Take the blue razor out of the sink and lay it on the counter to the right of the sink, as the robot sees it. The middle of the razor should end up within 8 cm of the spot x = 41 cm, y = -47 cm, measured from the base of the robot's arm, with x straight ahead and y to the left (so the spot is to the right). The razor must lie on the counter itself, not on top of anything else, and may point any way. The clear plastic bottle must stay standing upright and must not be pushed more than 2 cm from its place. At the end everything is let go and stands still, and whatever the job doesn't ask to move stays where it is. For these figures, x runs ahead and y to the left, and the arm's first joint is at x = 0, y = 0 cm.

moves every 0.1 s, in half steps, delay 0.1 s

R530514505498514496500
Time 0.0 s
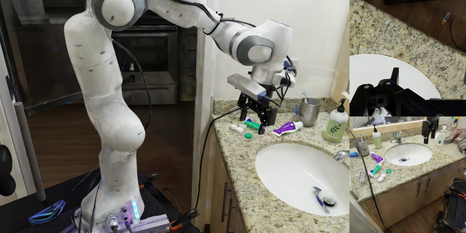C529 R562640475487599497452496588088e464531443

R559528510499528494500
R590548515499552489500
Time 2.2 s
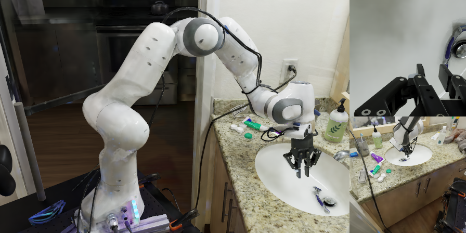C529 R619694481513597480599489512027e514565479

R575562498499508494500
R556536501502504495500
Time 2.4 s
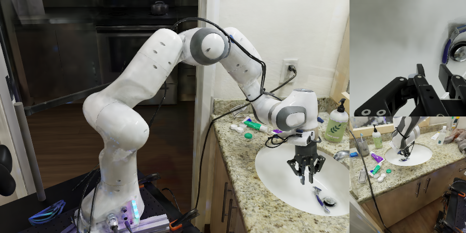C529 R624701481514597478599488509027e518572481

R538516505
R527502509
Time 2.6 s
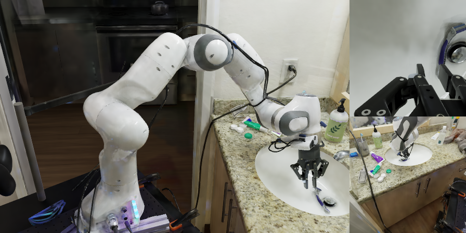C529 R627704480514596477599487508027e520576482

R519498511
R513496509
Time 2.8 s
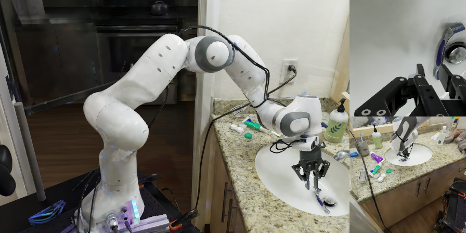C529 R628705480515596477599487508027e521577482

R511498508
R507500505
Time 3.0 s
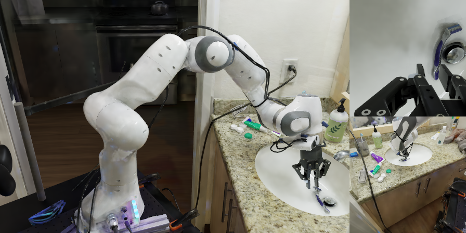C529 R629704480515596478599486508027e521577482

R506502504
R503504501
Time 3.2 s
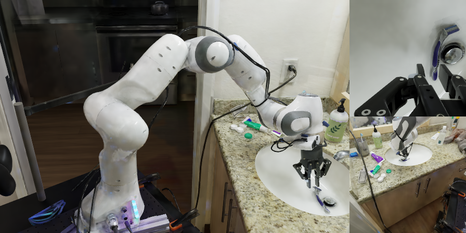C529 R630704481516596479599486507027e521577481

hold
hold
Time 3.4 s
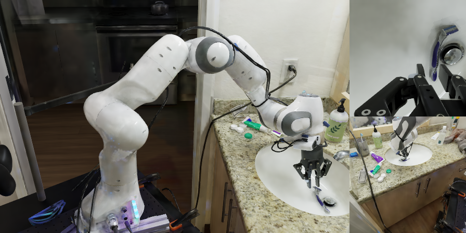C529 R630704481516597479599486507027e521577481

hold
hold
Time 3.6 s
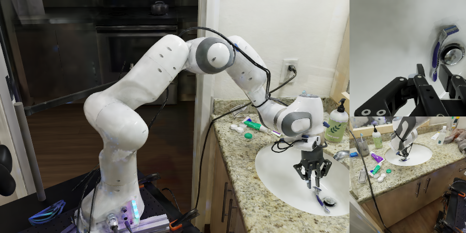C529 R630704481516597479599486507027e522578481

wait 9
R513512504497500499500
R529526508496500497500
R535544507496500496500
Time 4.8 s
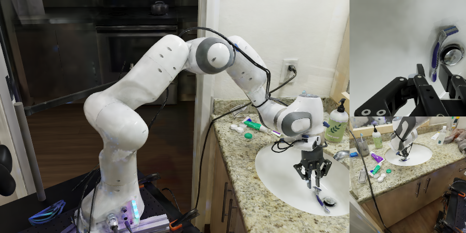C529 R631705481516597479599485507027e522578481

R537556502495502494500
R530554498496502496500
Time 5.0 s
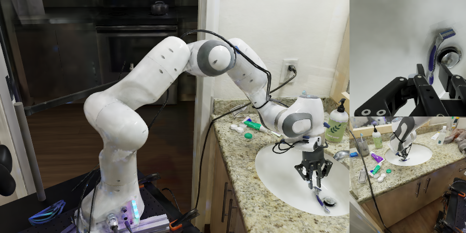C529 R632707482516596479599485508027e523581482

R529548494497504495500
R527540495496504493500
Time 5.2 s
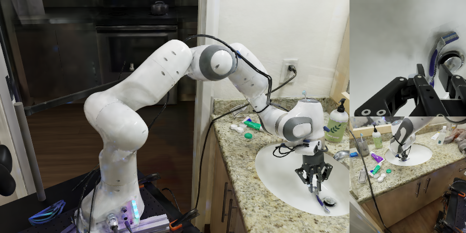C529 R633711482516596478599485509027e524585482

R525530496499504494500
R521526496499504494500
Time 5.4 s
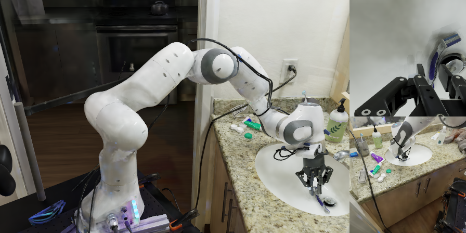C529 R634714481517596477598485509027e525587483

R519522497499504494500
R515516499499504494500
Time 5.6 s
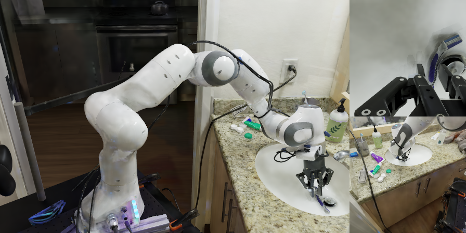C529 R635715481517596477598485509027e526589483

R513516500500504496500
R513518498500504496500
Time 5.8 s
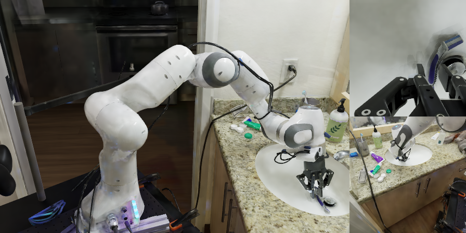C529 R635716480517596477598485510027e526590483

R510518497500504496500
R508520498500504496500
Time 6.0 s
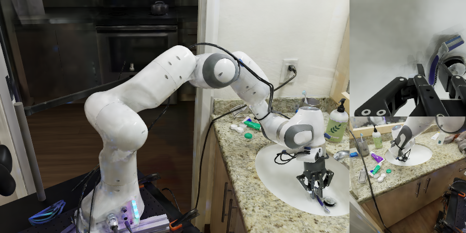C529 R636717480517596477598485510027e526590483

R507516501500504496500
R508512503502504495500
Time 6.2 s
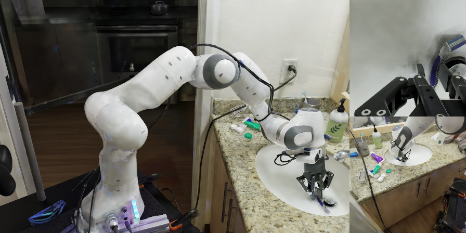C529 R635718480517596476598485510027e527591483

R509508504502504495500
R508508503500504496500
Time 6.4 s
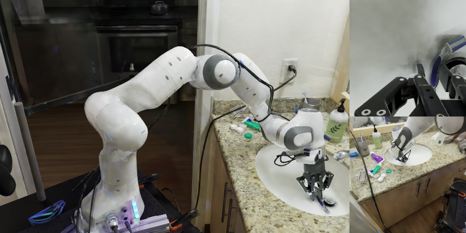C529 R636718480517596476598485510027e527591483

R506508504500504496500
R506508504500504496500
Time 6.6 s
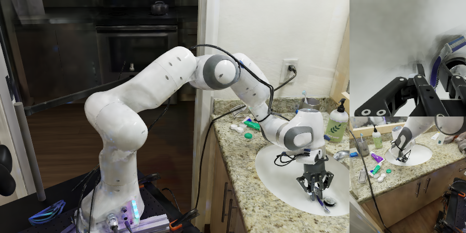C529 R636718480517596477598484509027e527591483

R505506502
R503506501
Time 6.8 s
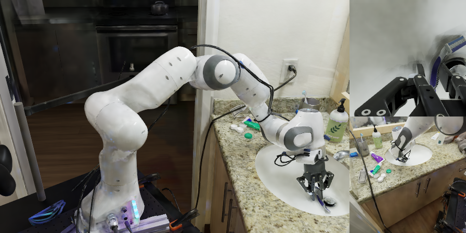C529 R636718480518596477598483508027e527592483

R502506499
R500506500
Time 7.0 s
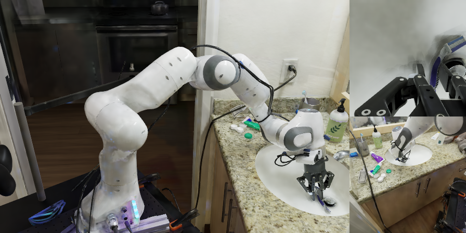C529 R636719480519595477598483508027e527592483

R499506498
R499506498
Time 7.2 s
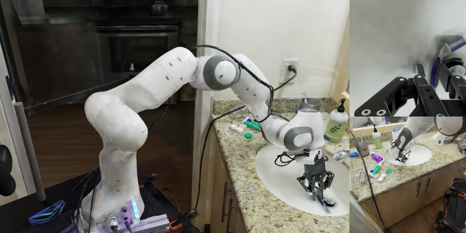C529 R637719480519595477598482507027e527592483

R496506497
R496506497
R496506497
R496506497
R496506497
R496506497
R496506497
R496506497
R496506497
R496506497
R496506497498500501494
R496508497498500501494
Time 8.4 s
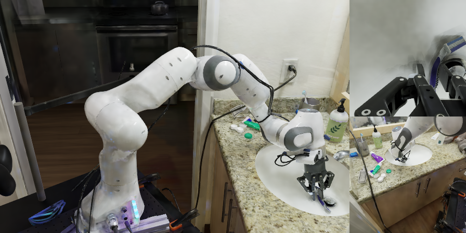C529 R637719480519595477598482507027e527592483

R496508497498500501489
R494508496499500503494
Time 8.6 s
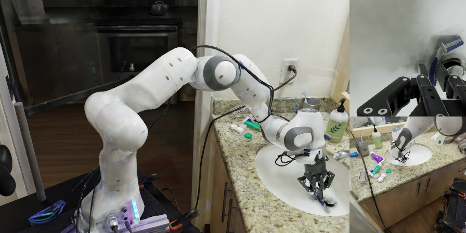C529 R637718481520595477598482507020e527592483

R491508496
R489510496
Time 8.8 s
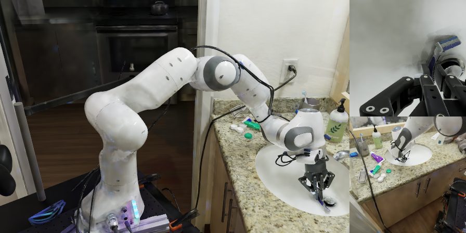C529 R638718481520595477598481507015e527592483

R489510496
R489508496
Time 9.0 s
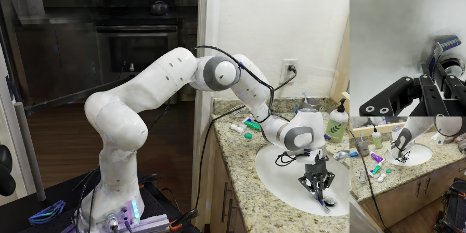C529 R638718481520595477598481507015e527593483

R489508496
R489508496
R489508496
R489508496
R489508496499500503484
R489508496499500503485
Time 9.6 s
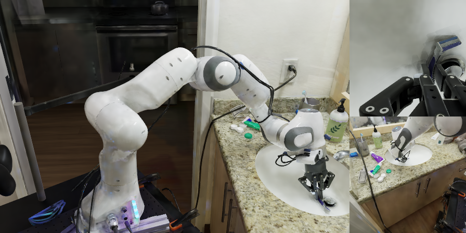C529 R638718481520595477598481507014e527593483

R488510495499500503488
R485512497
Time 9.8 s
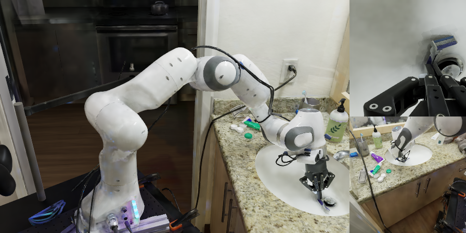C529 R638718481521595477598481507002e527593483

R485512497
R485512497
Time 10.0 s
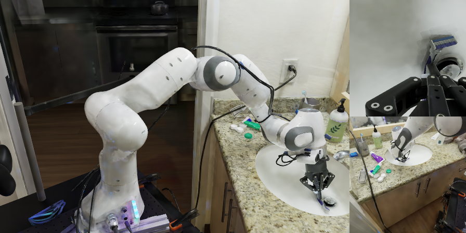C529 R638718480521595477598481507000e527593483

R485512497
R485512497
R485512497
R485512497
R485512497
R485512497
R485512497
R485512497
R485512497
R485512497
R485512497
R485512497
R485512497
R485512497
R485512497
R485512497
R485512497
R485512497
R485512497
R485512497
R485512497
R485512497
R485512497
R485512497
R485512497
R485512497
R485512497
R485512497
R485512497
R485512497
R485512497
R485512497
R485512497
R485512497
R485512497
R485512497
R485512497
R485512497
R485512497
R485512497
R485512497
R485512497
R485512497
R485512497
R485512497
R485512497
R489498501
R494486505
R488472511498500505528
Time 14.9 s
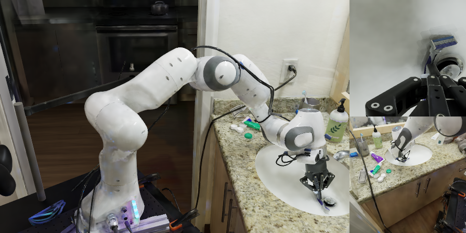C529 R638718480521595477598481507000e527593483

R483458515498500505528
R478444518499500503525
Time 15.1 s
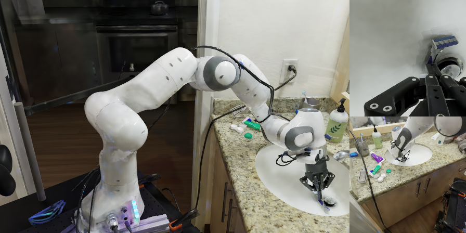C529 R638718481520595477598481508007e527593483

R475430522499500503516
R478430514499500503507
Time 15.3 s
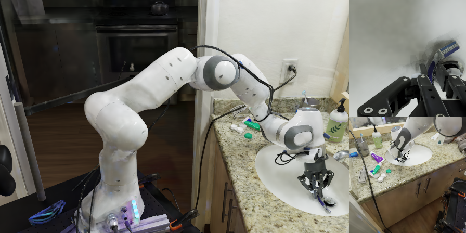C529 R638718483520595477598481508024e526592483

R479436502
R481446494
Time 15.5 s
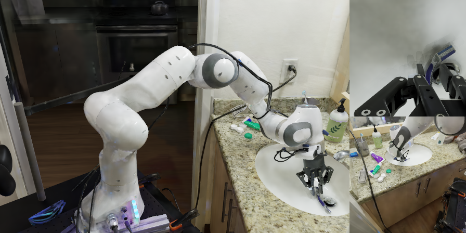C529 R637715485520595478598481508028e526591484

R481454489
R483458488
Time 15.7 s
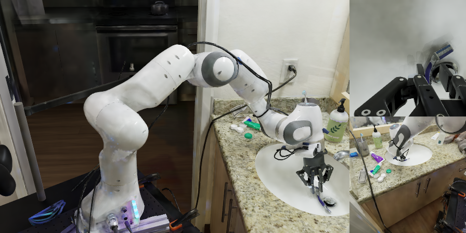C529 R637714485520595478598482508028e525589484

R486462494
R488470499
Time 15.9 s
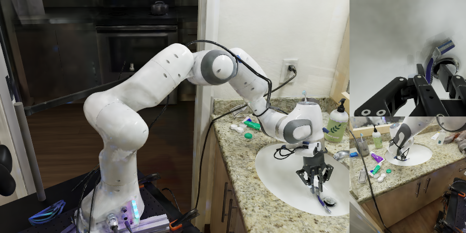C529 R636713484519595477598482508028e525588484

R494480501
R497492499
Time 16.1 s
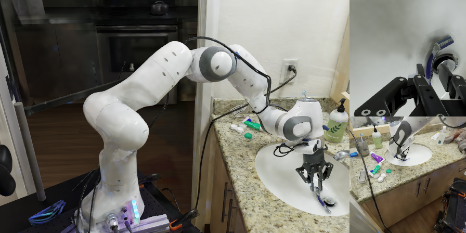C529 R635710484519595476598483508028e524585484

hold
R504506498
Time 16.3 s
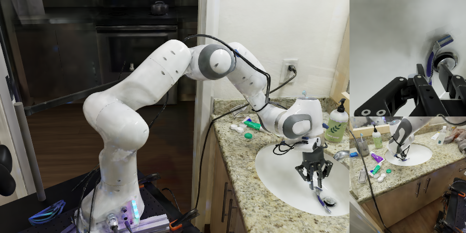C529 R634708484518595477598483508028e523584484

R504506500
R508506503
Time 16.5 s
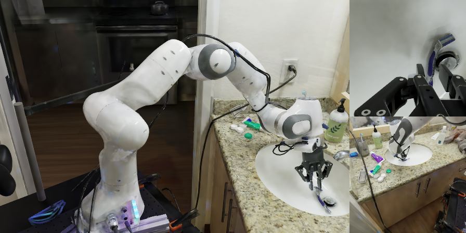C529 R634709483518595476598483507028e523584484

R508504503
R508504503
R508504503
R508504503
R508504503
R508504503
R508504503
R508504503
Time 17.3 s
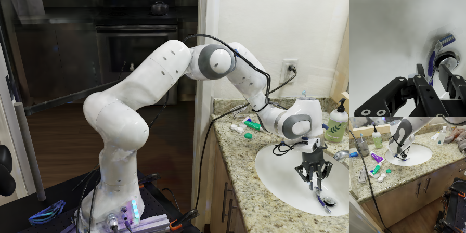C529 R634709483518595476598483508028e523584484

R507502501
R504502500
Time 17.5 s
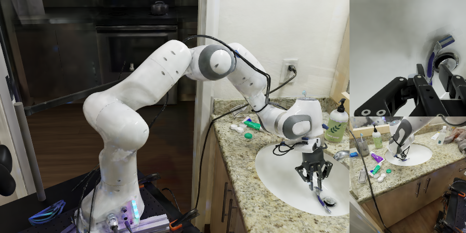C529 R634709484518595476598483508028e523585484

hold
hold
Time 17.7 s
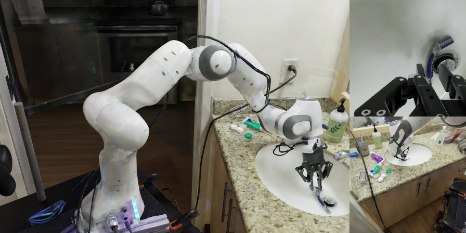C529 R635709484519595476598483508028e523585484

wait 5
R513514509510500502500
R526526516516500505500
R530530519519500506500
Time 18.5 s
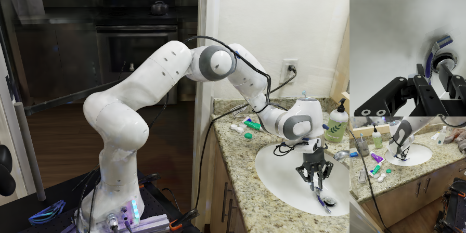C529 R635710484519595477598483508028e524586484

R528538515519500506500
R519540511514500506500
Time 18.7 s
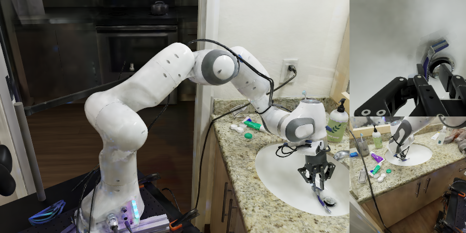C529 R637711484519596480598483508028e526587482

R511540512513500507500
R505530515510500506500
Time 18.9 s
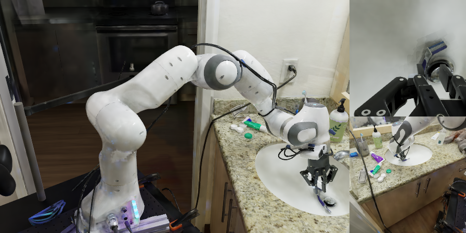C529 R639714484518597483598483507028e528590480

R504524516509500504500
R501520515506500504500
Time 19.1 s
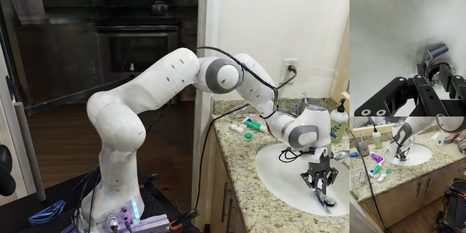C529 R640717484517597485598483506028e529592479

R500514513506500504500
R499514512506500504500
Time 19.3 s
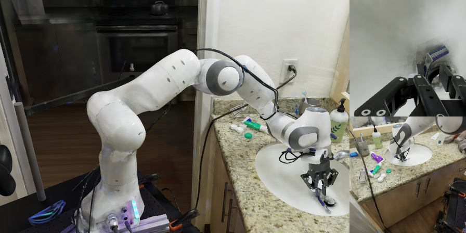C529 R640718484517597485598483506028e529593479

R499516512506500504500
R496518511506500504500
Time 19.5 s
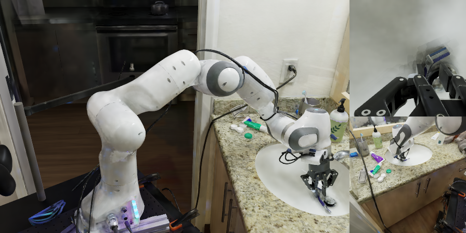C529 R640719484517597485598483506028e529594479

R494518510504500504500
R494516510504500504500
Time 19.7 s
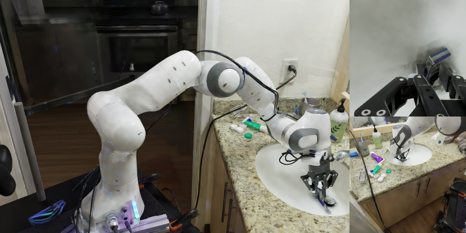C529 R641719484517597485598484506028e530595478

R492516511504500504500
R492516511504500504500
R492516511504500504500
R492516511504500504500
R492516511504500504500
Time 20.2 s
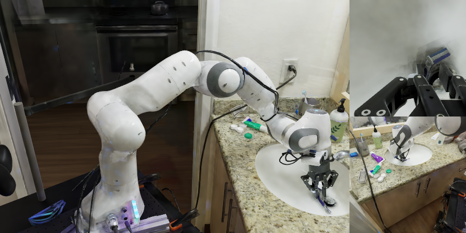C529 R641719484517597485598483506028e530595478

R492516511
R492514511
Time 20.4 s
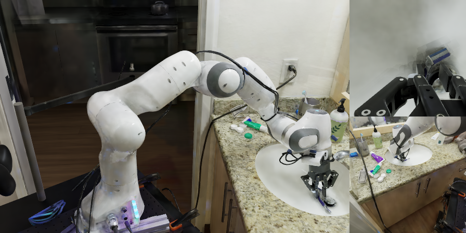C529 R641719484517597486598484506028e530595478

R492514511
R492514511
